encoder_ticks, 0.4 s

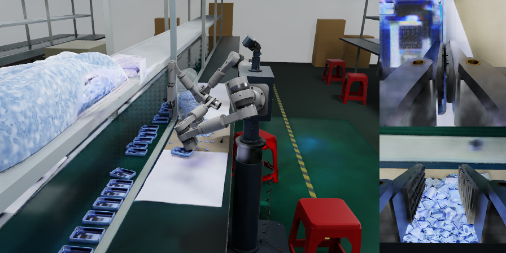R joints -59 77 116 -105 24 140 2, 464 -414 106, 2 -1 -100, 1 -100 1, 30. L joints 20 112 -21 -92 -39 103 -93, 311 -49 35, 35 -12 -93, -32 -95 0, 1. Camera 36 1767 831, 13 -93 -34, -99 -14 0
1374,2920,3368,852,2320,3637,2075,30,2270,3325,1814,1005,1601,3217,986,1

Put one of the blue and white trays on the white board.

1374,2920,3368,852,2321,3637,2075,32,2274,3326,1825,1012,1609,3215,980,0
